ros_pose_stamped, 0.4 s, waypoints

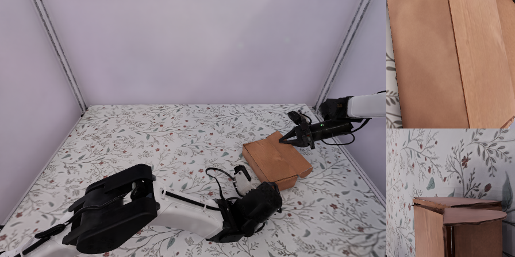R 436 -289 80, 13 86 -49, 15 -51 -85, 1. L 267 -208 39, 73 -59 -34, 0 -50 87, 39. Camera -91 8 578, 77 2 -64, 2 -100 -2
right_pose: {position: {x: 0.4358, y: -0.2893, z: 0.0800}, orientation: {x: -0.863, y: -0.036, z: -0.094, w: 0.496}}
right_gripper: {position: 0.0009}
left_pose: {position: {x: 0.2669, y: -0.2081, z: 0.0392}, orientation: {x: 0.793, y: 0.198, z: 0.347, w: 0.460}}
left_gripper: {position: 0.0392}

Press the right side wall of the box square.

right_pose: {position: {x: 0.4314, y: -0.2756, z: 0.1234}, orientation: {x: -0.863, y: -0.031, z: -0.093, w: 0.496}}
right_gripper: {position: 0.0000}
left_pose: {position: {x: 0.2664, y: -0.2051, z: 0.0314}, orientation: {x: 0.800, y: 0.195, z: 0.347, w: 0.448}}
left_gripper: {position: 0.0385}
